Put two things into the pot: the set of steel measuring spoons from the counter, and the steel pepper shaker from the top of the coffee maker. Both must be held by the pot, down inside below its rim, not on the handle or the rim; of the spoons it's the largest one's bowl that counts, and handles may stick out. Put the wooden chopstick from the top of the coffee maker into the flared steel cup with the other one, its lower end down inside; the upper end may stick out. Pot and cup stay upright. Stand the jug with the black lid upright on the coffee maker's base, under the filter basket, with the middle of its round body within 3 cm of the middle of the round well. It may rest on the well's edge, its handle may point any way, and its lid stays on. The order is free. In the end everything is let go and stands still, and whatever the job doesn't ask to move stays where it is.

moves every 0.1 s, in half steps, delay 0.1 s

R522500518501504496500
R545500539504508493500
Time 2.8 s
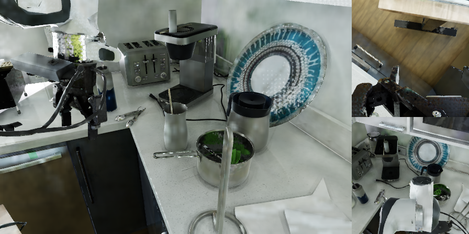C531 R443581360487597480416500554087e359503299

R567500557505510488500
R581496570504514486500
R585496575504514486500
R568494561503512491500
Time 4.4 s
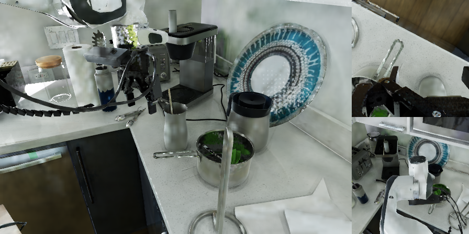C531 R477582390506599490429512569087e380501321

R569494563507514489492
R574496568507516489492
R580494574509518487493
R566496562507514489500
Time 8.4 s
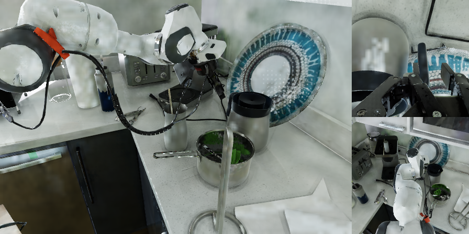C531 R542598448546588515483492598036e420534362

R514492506
R514494504
R509498503
R505500503
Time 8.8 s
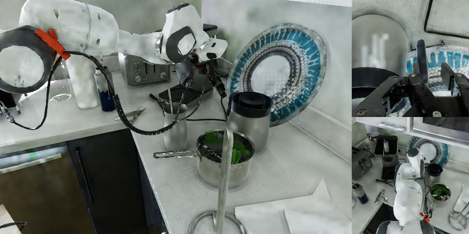C531 R543597448547587516483491598036e420535362

hold
hold
hold
hold
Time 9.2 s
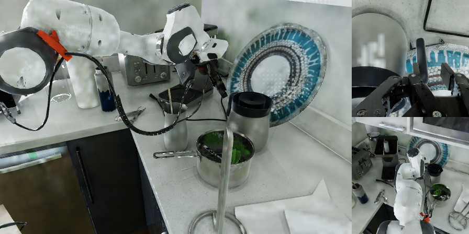C531 R544598449547587517483490598036e421536363

hold
R510520499
R523540500
R532556501
R537560504
R534552509
R526534509
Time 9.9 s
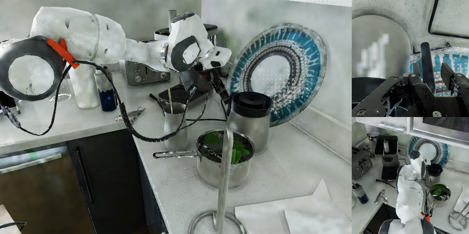C531 R547605448547587516484490598036e423540364

R520524511
R516516512
R515516510
R513516509
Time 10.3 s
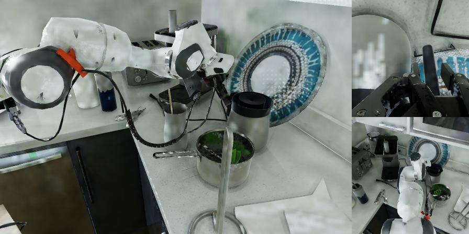C531 R550609449547587516485490598036e426545365

R511514507
R510514505
R510514505
R510514505
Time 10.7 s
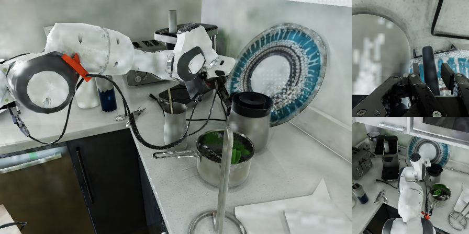C531 R552612450547587516485490598036e427548366

R509510503498496501494
R507506502498496501494
R504504501
hold
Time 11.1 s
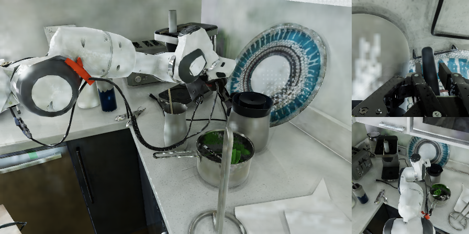C531 R553613450548586516485490598029e428550366

hold
hold
hold
hold
